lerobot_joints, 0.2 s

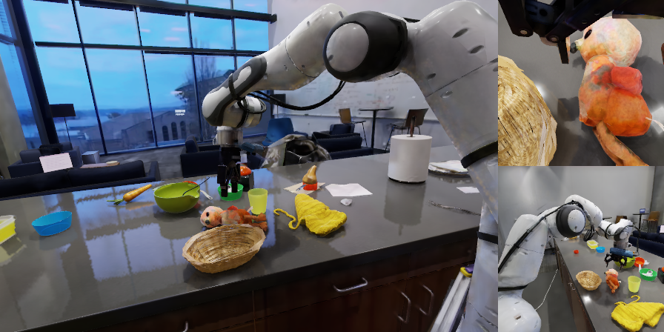R joints 8 32 -9 -86 17 110 -38, 668 50 121, -12 18 -98, 51 -84 -22, 88. Camera 37 500 424, 73 -63 -26, -66 -75 -6
{"j1.pos": 7.9, "j2.pos": 31.9, "j3.pos": -9.4, "j4.pos": -86.5, "j5.pos": 16.8, "j6.pos": 110.1, "j7.pos": -38.5, "grip.pos": 100}

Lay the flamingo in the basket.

{"j1.pos": 7.8, "j2.pos": 35.5, "j3.pos": -9.0, "j4.pos": -81.0, "j5.pos": 16.3, "j6.pos": 108.5, "j7.pos": -39.3, "grip.pos": 100}
